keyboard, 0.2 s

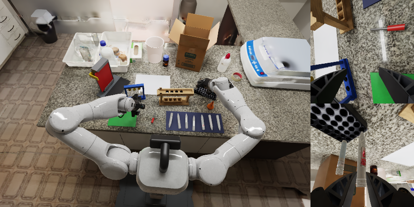R 340 936 802, -31 65 70, -92 0 -40, 16. L -94 973 598, 28 84 46, -14 51 -85, 70. Camera 1079, 1 84 54, 100 -1 0

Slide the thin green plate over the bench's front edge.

R> x16 L> a12 f6 w5 e7 j4
